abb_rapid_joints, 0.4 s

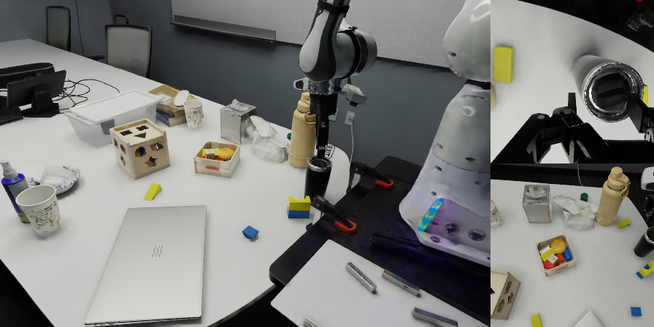R joints -18 16 -3 -155 2 163 -57, 332 -131 167, -13 5 -99, -53 84 12, 55. Camera -13 594 599, 56 -64 -53, -75 -67 1
MoveAbsJ [-18.1,15.7,-3.2,-154.9,2.1,163.0,-56.8], vmax, fine, tool0;
g_MoveTo 54.8;

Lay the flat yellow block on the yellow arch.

MoveAbsJ [-45.6,20.2,13.0,-153.3,20.2,173.3,-83.2], vmax, fine, tool0;
g_MoveTo 54.5;
